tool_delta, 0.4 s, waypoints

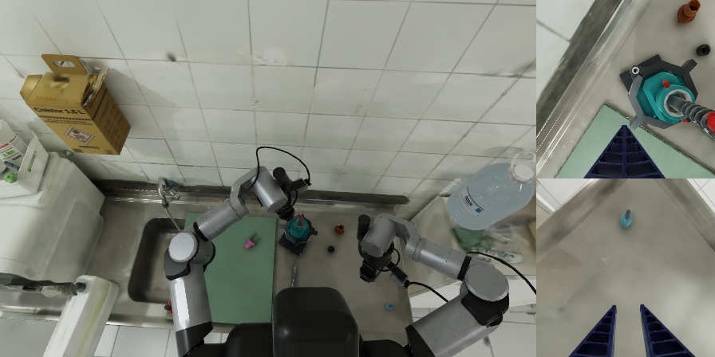R 352 1087 186, 19 93 -32, -70 -10 -70, 27. L 49 981 408, 28 94 18, 52 1 -86, 0. Camera 1170, -1 88 48, 100 1 0

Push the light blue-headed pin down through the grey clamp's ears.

R575502576498536525501 L500500500500500500500
